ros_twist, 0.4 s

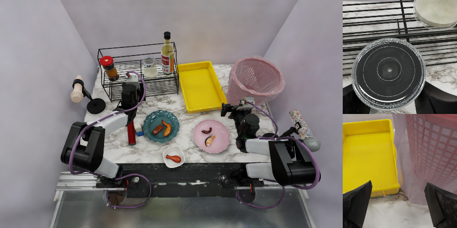R 358 -285 128, 100 3 -3, 3 -100 -1, 88. L 442 228 139, 95 3 -31, 3 -100 0, 54. Camera -113 44 852, 49 -1 -87, -1 -100 0

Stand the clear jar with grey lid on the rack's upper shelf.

right_twist: {linear: {x: 0.000, y: 0.000, z: 0.000}, angular: {x: 0.00, y: 0.00, z: 0.00}}
right_gripper: {position: 0.088}
left_twist: {linear: {x: -0.016, y: 0.000, z: 0.204}, angular: {x: 0.01, y: 0.05, z: 0.01}}
left_gripper: {position: 0.013}
